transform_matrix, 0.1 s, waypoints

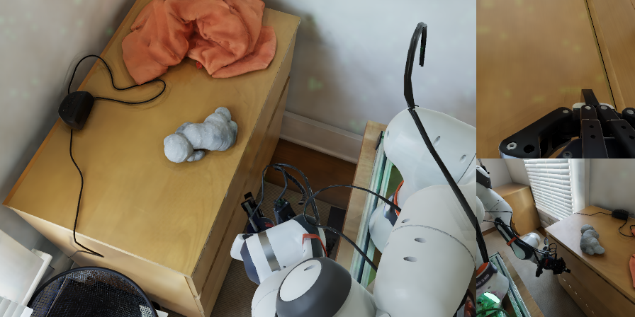R 360 -40 -162, 50 -77 -40, -51 11 -85, 0. Camera 226 430 1001, 15 -44 -89, -94 -33 0
matrix: -0.699 -0.510 0.501 0.360 -0.633 0.115 -0.766 -0.040 0.333 -0.852 -0.403 -0.162; gripper: 0.000

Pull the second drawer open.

matrix: -0.726 -0.511 0.460 0.357 -0.600 0.144 -0.787 -0.093 0.336 -0.847 -0.411 -0.192
